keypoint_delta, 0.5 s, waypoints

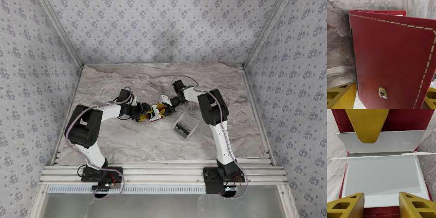R -24 936 528, -84 47 -26, -29 0 96, 35. L -88 911 493, 72 68 18, 62 -73 30, 51. Camera 955, 0 87 50, 100 0 0

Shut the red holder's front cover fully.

R523484513496500506500500498 L495471505499501500505495504
